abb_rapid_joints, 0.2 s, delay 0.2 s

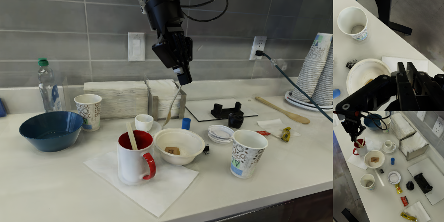R joints 4 24 18 -80 -5 78 5, 525 173 274, -44 -13 -89, -31 95 1, 10. Camera 219 495 407, 67 -60 -44, -64 -76 7
MoveAbsJ [4.0,24.4,18.0,-80.4,-5.5,77.6,5.2], vmax, fine, tool0;
g_MoveTo 10.3;

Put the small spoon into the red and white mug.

MoveAbsJ [10.5,34.2,18.7,-65.8,-9.0,71.1,5.9], vmax, fine, tool0;
g_MoveTo 0.3;
